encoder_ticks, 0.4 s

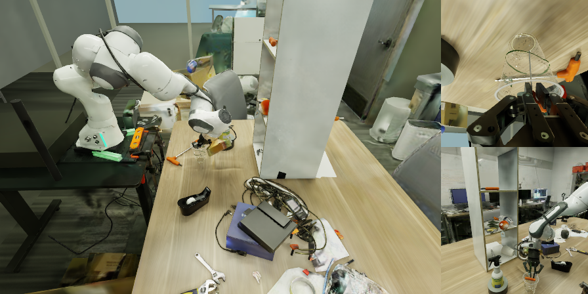R joints -51 55 43 -117 -17 127 -129, 448 44 106, -40 46 -79, -76 -65 0, 10. Camera 579 -1000 872, -1 80 -59, 100 1 0
1464,2673,2541,718,1853,3488,579,10

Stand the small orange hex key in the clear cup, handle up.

1464,2673,2541,717,1853,3489,580,25
